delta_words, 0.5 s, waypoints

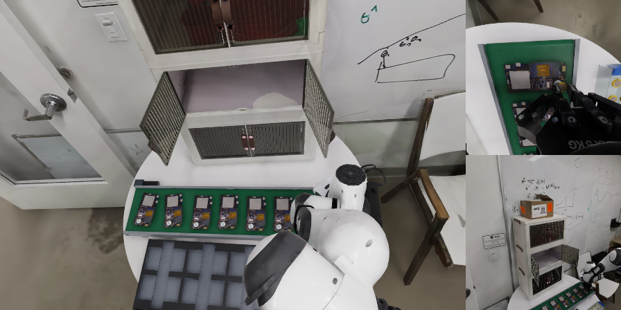R 169 1093 381, 0 100 -1, -11 -1 -99, 20. Camera 1166, -13 84 53, 99 15 0

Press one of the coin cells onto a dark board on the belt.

R right 3 down 17 away 3 tipaway 1 close 20
